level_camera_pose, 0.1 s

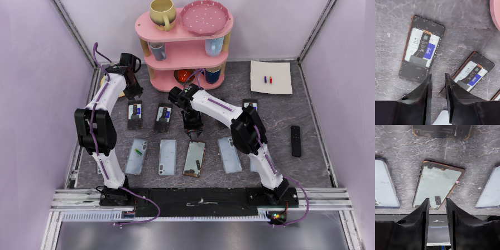R -11 909 418, 3 100 -3, 99 -3 10, 23. L -277 860 597, -17 90 39, 88 -4 47, 17. Camera 989, -4 89 46, 100 4 0
R497727354503600497599497510023 L431715399483590539588496547017

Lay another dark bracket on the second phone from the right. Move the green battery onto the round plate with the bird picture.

R497726350501600500600499509022 L432714388477590536583499555017
